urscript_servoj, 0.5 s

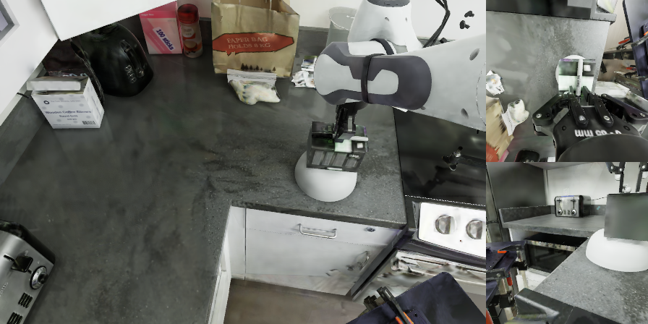R joints -5 6 -11 -121 3 127 -77, 541 -149 170, 0 0 -100, -86 52 0, 30. Camera 136 301 836, 52 -25 -81, -43 -90 0
servoj([-0.0810, 0.1067, -0.1943, -2.1061, 0.0458, 2.2184, -1.3523])
rq_move(168)

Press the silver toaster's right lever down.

servoj([-0.0388, -0.0182, -0.1309, -2.1819, 0.0830, 2.1961, -1.2566])
rq_move(169)
